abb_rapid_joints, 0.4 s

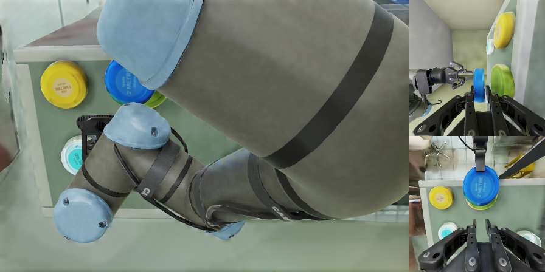R joints -261 -122 -106 -40 90 144, -604 -263 -11, 0 0 -100, 71 -71 0, 26. L joints 149 -172 -100 93 77 90, -507 -165 -51, -71 -71 -1, 0 0 -100, 31. Camera -188 -180 852, -34 -20 -92, 67 -74 -9
T_ROB_R: MoveAbsJ [-261.4,-121.6,-106.4,-40.2,90.0,143.5], vmax, fine, tool0;
T_ROB_R: g_MoveTo 25.6;
T_ROB_L: MoveAbsJ [149.1,-172.0,-100.4,93.0,77.5,89.7], vmax, fine, tool0;
T_ROB_L: g_MoveTo 30.9;

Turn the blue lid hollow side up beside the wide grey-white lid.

T_ROB_R: MoveAbsJ [-260.9,-119.9,-105.1,-43.3,90.0,144.0], vmax, fine, tool0;
T_ROB_R: g_MoveTo 26.2;
T_ROB_L: MoveAbsJ [148.5,-169.2,-100.0,89.8,78.1,87.8], vmax, fine, tool0;
T_ROB_L: g_MoveTo 0.1;
